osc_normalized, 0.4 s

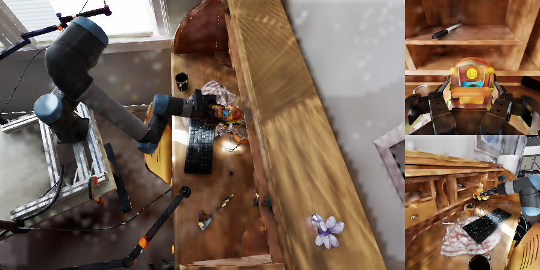R 755 -75 208, 92 0 -39, 0 -100 0, 62. Camera 624 -592 1030, 4 46 -89, 100 -8 0

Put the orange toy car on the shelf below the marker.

[0.214, -0.005, 0.000, 0.000, 0.000, 0.000, 0.49]
